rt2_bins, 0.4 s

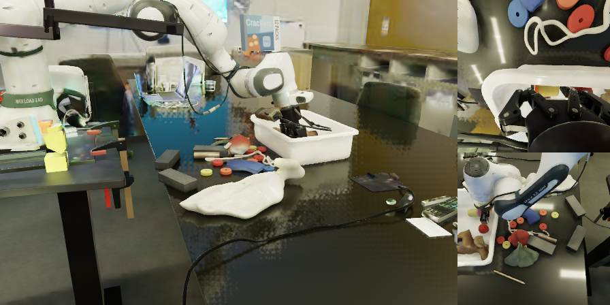R 808 -29 28, 21 -13 -97, -2 99 -14, 69. Camera 195 -1127 463, 30 90 -33, 95 -31 0

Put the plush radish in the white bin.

0 128 128 129 128 128 128 54
